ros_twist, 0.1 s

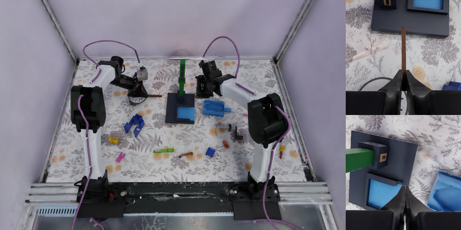R 436 -98 87, 53 29 -79, 14 -96 -26, 0. L 436 145 97, 0 -85 -52, -100 -2 4, 6. Camera -192 20 958, 51 0 -86, -1 -100 0

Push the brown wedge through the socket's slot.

right_twist: {linear: {x: 0.001, y: 0.029, z: -0.077}, angular: {x: 0.05, y: 0.00, z: 0.05}}
right_gripper: {position: 0.000}
left_twist: {linear: {x: 0.091, y: -0.056, z: -0.089}, angular: {x: -0.04, y: -0.03, z: -0.12}}
left_gripper: {position: 0.000}
